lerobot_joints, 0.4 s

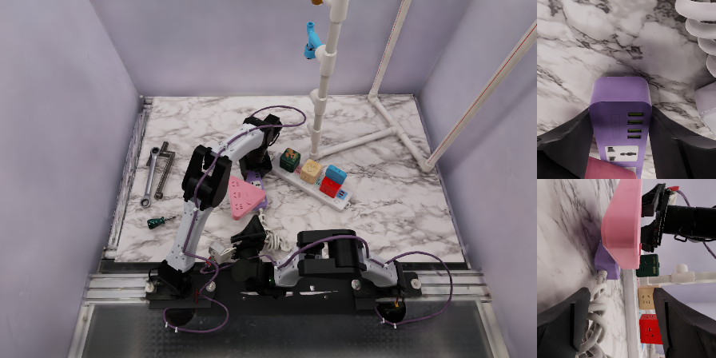R joints 89 130 56 57 72 -61, 176 95 65, 96 27 -11, 17 -21 96, 63. L joints -31 136 112 -66 -14 -44, 381 97 23, 13 22 -97, 24 -95 -19, 50. Camera -168 44 968, 49 0 -87, -1 -100 0
{"right_j1.pos": 88.6, "right_j2.pos": 130.0, "right_j3.pos": 56.4, "right_j4.pos": 57.3, "right_j5.pos": 72.1, "right_j6.pos": -60.6, "right_grip.pos": 72, "left_j1.pos": -31.2, "left_j2.pos": 135.8, "left_j3.pos": 111.7, "left_j4.pos": -66.2, "left_j5.pos": -13.7, "left_j6.pos": -44.4, "left_grip.pos": 58}

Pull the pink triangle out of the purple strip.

{"right_j1.pos": 88.4, "right_j2.pos": 130.5, "right_j3.pos": 56.7, "right_j4.pos": 57.7, "right_j5.pos": 71.6, "right_j6.pos": -61.2, "right_grip.pos": 73, "left_j1.pos": -31.2, "left_j2.pos": 136.1, "left_j3.pos": 112.0, "left_j4.pos": -66.9, "left_j5.pos": -15.9, "left_j6.pos": -45.6, "left_grip.pos": 11}
